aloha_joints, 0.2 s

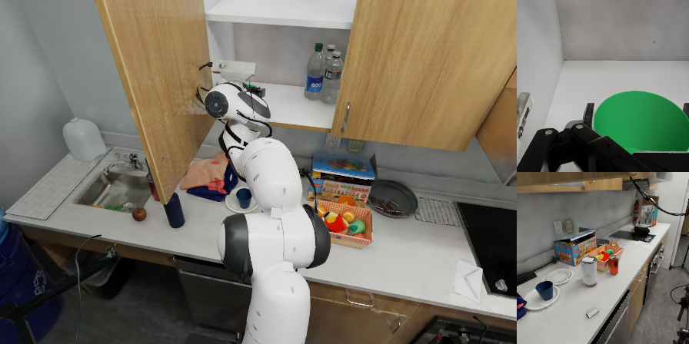R joints -6 23 30 -76 -69 154 -116, 827 235 620, 94 0 -33, 0 -100 1, 82. Camera -143 -23 1122, 72 16 -67, 22 -98 0
[-0.111, 0.394, 0.525, -1.326, -1.211, 2.691, -2.023, 0.92]

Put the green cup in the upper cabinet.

[-0.034, 0.628, 0.534, -1.014, -1.201, 2.644, -2.154, 0.47]
